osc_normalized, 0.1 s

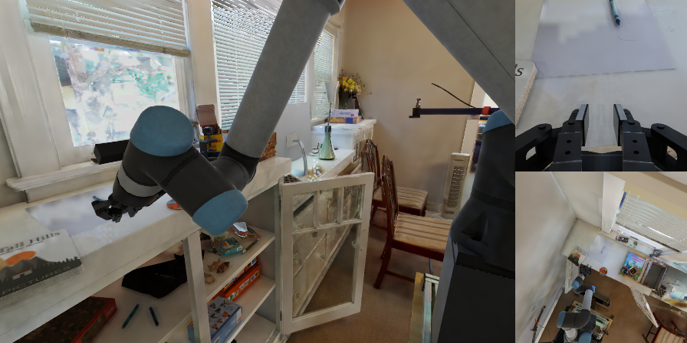R 644 295 48, 76 -10 -65, -13 -99 0, 24. Camera 134 534 270, 54 -79 -28, -83 -56 -4

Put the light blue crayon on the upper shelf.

[0.177, -0.055, 0.023, 0.001, 0.003, 0.030, 0.44]
